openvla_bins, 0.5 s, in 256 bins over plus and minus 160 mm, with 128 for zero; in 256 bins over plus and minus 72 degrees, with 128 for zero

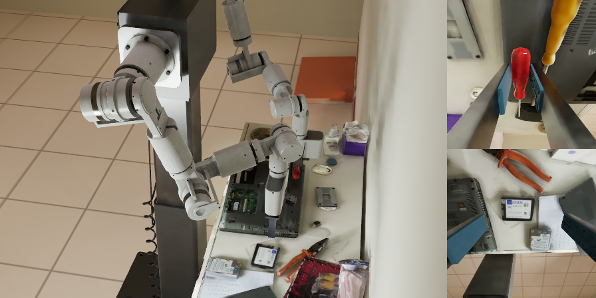R 150 213 1924, 0 81 58, -22 57 -79, 94. L 250 78 2267, 2 69 72, -100 -5 8, 20. Base. Camera 1453, 0 -82 -58

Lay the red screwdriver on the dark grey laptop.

128 128 128 128 128 128 255 128 133 131 131 134 133 0 128 128 128
